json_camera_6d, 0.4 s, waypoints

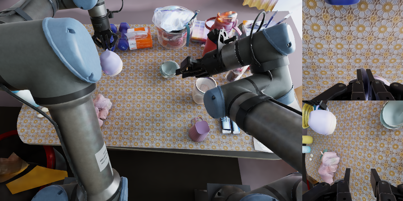R 113 -100 630, -64 14 76, 77 21 60, 31. L -208 -238 835, 8 72 68, 100 -6 -6, 9. Camera 753, -3 -43 -90
{"right": {"position": [0.113, -0.100, 0.630], "rotation": [0.077, -0.968, 0.240, 0.768, 0.211, 0.604], "gripper": 0.031}, "left": {"position": [-0.208, -0.238, 0.835], "rotation": [0.003, -0.687, 0.727, 0.997, -0.057, -0.059], "gripper": 0.009}}

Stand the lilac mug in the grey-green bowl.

{"right": {"position": [0.081, -0.100, 0.627], "rotation": [0.315, -0.905, 0.287, 0.614, 0.425, 0.665], "gripper": 0.033}, "left": {"position": [-0.124, -0.228, 0.775], "rotation": [0.382, -0.641, 0.666, 0.787, -0.152, -0.598], "gripper": 0.000}}
